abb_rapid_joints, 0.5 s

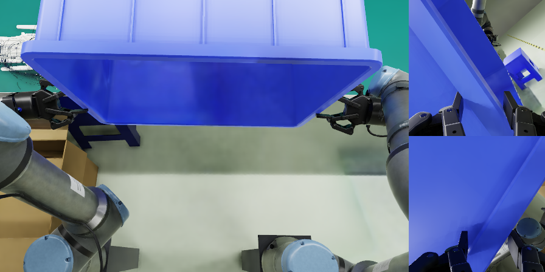R joints -116 -105 -108 -128 161 -25, 401 -368 937, 13 98 -11, -74 3 -67, 47. L joints -40 -104 -112 -144 44 221, 400 278 938, 11 -99 1, -74 -8 -67, 47. Camera 20 -44 1694, 36 -1 -93, 1 -100 2
T_ROB_R: MoveAbsJ [-115.8,-104.7,-107.9,-127.9,161.2,-25.2], vmax, fine, tool0;
T_ROB_R: g_MoveTo 46.9;
T_ROB_L: MoveAbsJ [-39.7,-104.3,-112.2,-144.0,44.1,221.5], vmax, fine, tool0;
T_ROB_L: g_MoveTo 46.6;

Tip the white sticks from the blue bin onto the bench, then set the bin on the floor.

T_ROB_R: MoveAbsJ [-116.8,-103.1,-110.6,-126.8,160.0,-23.5], vmax, fine, tool0;
T_ROB_R: g_MoveTo 23.7;
T_ROB_L: MoveAbsJ [-37.4,-102.4,-115.3,-142.5,46.0,219.7], vmax, fine, tool0;
T_ROB_L: g_MoveTo 24.3;
